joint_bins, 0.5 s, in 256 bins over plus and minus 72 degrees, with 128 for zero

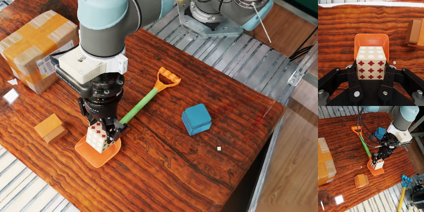R joints -5 -77 99 -123 -89 -3, 633 67 86, 21 0 -98, 1 -100 0, 56. Camera 774 341 745, -40 -28 -87, -62 78 4

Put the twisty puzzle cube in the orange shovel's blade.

128 129 129 126 129 127 46
